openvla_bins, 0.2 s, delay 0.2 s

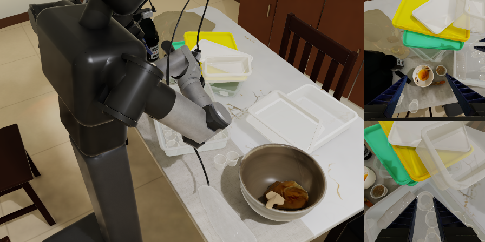R 52 -135 1405, 26 14 96, 91 28 -29, 41. L -145 -317 1478, 54 46 70, 35 64 -68, 103. Camera 978, -1 -72 -70

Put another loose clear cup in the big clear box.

130 131 133 128 128 128 96 128 128 128 128 128 128 255
